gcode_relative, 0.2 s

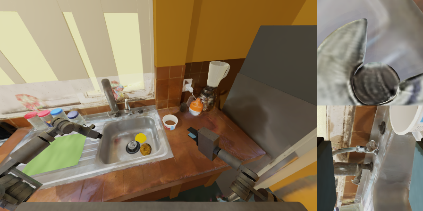R 466 -181 318, 83 53 -19, -8 -21 -97, 32. L 562 456 180, 43 -13 -89, -37 -93 -5, 82. Base. Camera 71 1 809, 80 0 -60, 0 -100 0

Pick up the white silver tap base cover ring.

T1 G91 G1 X0.0 Y0.0 Z0.0 A0.0 B0.0 C0.0 S31.6
T2 G91 G1 X0.0 Y0.1 Z-1.4
